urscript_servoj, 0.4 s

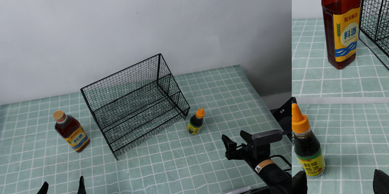R joints 0 20 -7 -6 17 8, 201 -289 171, 88 2 -48, 2 -100 -2, 64. L joints -6 -2 1 -3 23 1, 174 285 161, 94 -5 -33, -7 -100 -3, 100. Camera 15 64 790, 55 -12 -83, -22 -98 0
servoj([-0.0024, 0.3534, -0.1250, -0.1117, 0.3018, 0.1349]) # right
rq_move(92) # right
servoj([-0.1071, -0.0267, 0.0144, -0.0438, 0.4028, 0.0102]) # left
rq_move(0) # left

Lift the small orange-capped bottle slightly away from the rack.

servoj([0.4164, 0.7472, -0.3618, -0.8805, 0.5164, 1.0916]) # right
rq_move(99) # right
